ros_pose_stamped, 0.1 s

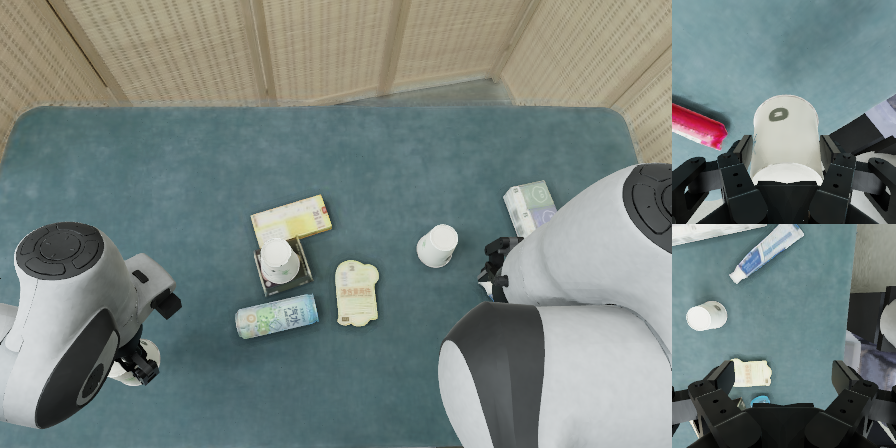R 329 -240 314, -1 -1 -100, -100 -2 1, 85. L 287 262 164, -22 18 -96, -64 -77 0, 60. Camera 235 -37 870, 35 -2 -93, 0 -100 2
right_pose: {position: {x: 0.3288, y: -0.2403, z: 0.3138}, orientation: {x: 0.715, y: -0.699, z: -0.002, w: 0.008}}
right_gripper: {position: 0.0849}
left_pose: {position: {x: 0.2866, y: 0.2621, z: 0.1636}, orientation: {x: -0.931, y: 0.336, z: 0.134, w: 0.048}}
left_gripper: {position: 0.0600}

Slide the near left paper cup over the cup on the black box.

right_pose: {position: {x: 0.3307, y: -0.2405, z: 0.3116}, orientation: {x: 0.715, y: -0.699, z: -0.002, w: 0.008}}
right_gripper: {position: 0.0837}
left_pose: {position: {x: 0.2896, y: 0.2599, z: 0.1660}, orientation: {x: -0.931, y: 0.336, z: 0.135, w: 0.049}}
left_gripper: {position: 0.0599}
